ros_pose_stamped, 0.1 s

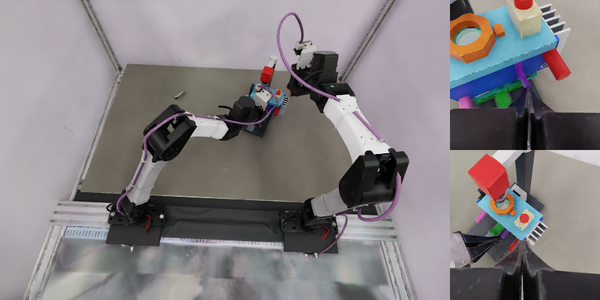R 426 -218 258, 82 27 -51, 31 -95 0, 0. L 425 -152 99, 69 -67 -28, -70 -72 0, 0. Camera -192 -1 869, 49 1 -87, 4 -100 2
right_pose: {position: {x: 0.4260, y: -0.2176, z: 0.2582}, orientation: {x: -0.857, y: -0.139, z: -0.490, w: 0.078}}
right_gripper: {position: 0.0000}
left_pose: {position: {x: 0.4246, y: -0.1515, z: 0.0991}, orientation: {x: 0.741, y: -0.300, z: 0.557, w: 0.226}}
left_gripper: {position: 0.0000}

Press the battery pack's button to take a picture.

right_pose: {position: {x: 0.4260, y: -0.2176, z: 0.2582}, orientation: {x: -0.857, y: -0.138, z: -0.490, w: 0.077}}
left_pose: {position: {x: 0.4303, y: -0.1526, z: 0.1005}, orientation: {x: 0.737, y: -0.298, z: 0.562, w: 0.227}}
